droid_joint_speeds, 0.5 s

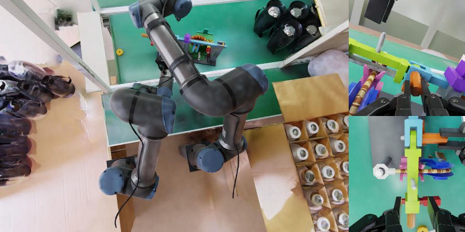R joints -71 -123 -63 -84 94 125, 723 -109 221, -1 7 -100, -96 29 3, 36. L joints -113 -138 -107 59 94 -25, 646 -172 155, 93 -33 -12, -26 -88 40, 15. Camera 140 -14 994, 13 -11 -99, -18 -98 8

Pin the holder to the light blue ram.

[0.00, 0.00, 0.00, 0.00, 0.00, 0.00, 0.59, -0.07, -0.01, 0.04, -0.03, 0.19, 0.94, 1.00]
